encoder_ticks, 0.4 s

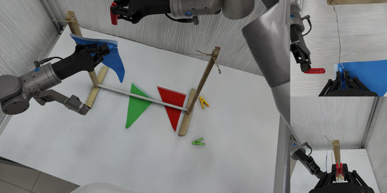R joints 92 9 -70 -61 63 35 48, 482 206 521, -2 93 -38, 100 2 0, 15. L joints -57 102 79 -125 11 -17 23, 427 229 420, 75 -66 3, -1 -5 -100, 8. Camera 134 23 897, 38 13 -92, 31 -95 0
3089,2153,1257,1354,2761,2443,2597,15,1404,3206,2949,631,2172,1858,2309,8

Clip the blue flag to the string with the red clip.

3076,2127,1261,1339,2769,2452,2555,11,1389,3154,2925,682,2156,1843,2270,0
